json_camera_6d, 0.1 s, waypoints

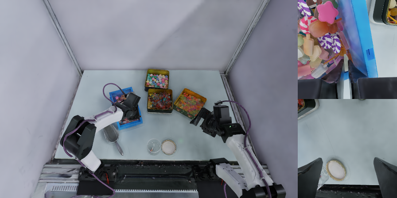R 273 147 887, -19 -4 98, 83 53 18, 84. L -73 109 998, 16 7 98, 97 -21 -14, 5. Camera 951, 0 -56 -83
{"right": {"position": [0.273, 0.147, 0.887], "rotation": [0.527, -0.847, 0.067, 0.829, 0.530, 0.177], "gripper": 0.084}, "left": {"position": [-0.073, 0.109, 0.998], "rotation": [-0.198, -0.975, 0.097, 0.967, -0.210, -0.145], "gripper": 0.005}}

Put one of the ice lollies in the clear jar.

{"right": {"position": [0.273, 0.147, 0.887], "rotation": [0.527, -0.847, 0.066, 0.829, 0.530, 0.177], "gripper": 0.084}, "left": {"position": [-0.075, 0.110, 0.996], "rotation": [-0.198, -0.975, 0.103, 0.968, -0.211, -0.133], "gripper": 0.000}}
